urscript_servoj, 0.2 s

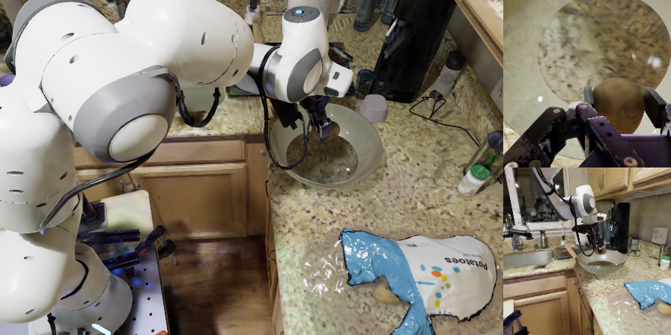R joints -12 19 35 -116 -28 142 41, 605 226 142, 23 -3 -97, -1 100 -3, 53. Camera 251 -358 863, 17 57 -80, 96 -29 0
servoj([-0.2023, 0.3242, 0.6112, -2.0231, -0.4811, 2.4778, 0.7101])
rq_move(103)

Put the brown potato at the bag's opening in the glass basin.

servoj([-0.1397, 0.4753, 0.5708, -1.9369, -0.5654, 2.5179, 0.7879])
rq_move(218)
